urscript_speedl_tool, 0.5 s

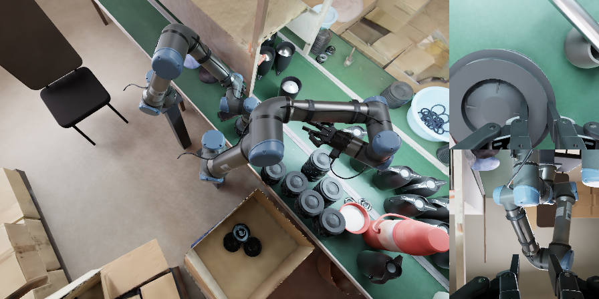R 349 865 431, -78 20 59, -60 0 -80, 32. L 131 1279 604, 0 100 2, 3 2 -100, 21. Camera 1361, 0 94 35, 100 0 0

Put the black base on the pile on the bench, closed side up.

speedl(in_tool([0.000, 0.000, 0.000, 0.00, 0.00, 0.00]), a=5) # right
rq_move(164) # right
speedl(in_tool([0.000, 0.000, 0.006, 0.00, 0.00, 0.00]), a=5) # left
rq_move(255) # left
